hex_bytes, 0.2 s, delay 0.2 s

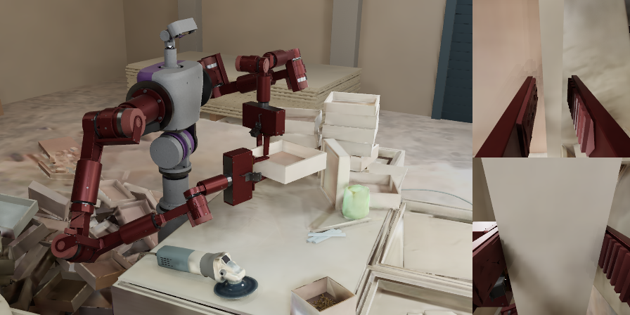R 91 614 1592, 73 0 68, 1 100 -1, 56. L 92 605 1728, 0 100 0, -67 0 74, 23. Camera 820, 0 34 94, 100 0 0

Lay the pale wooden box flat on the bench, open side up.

800800800800800800D627D78076E58038037D9924
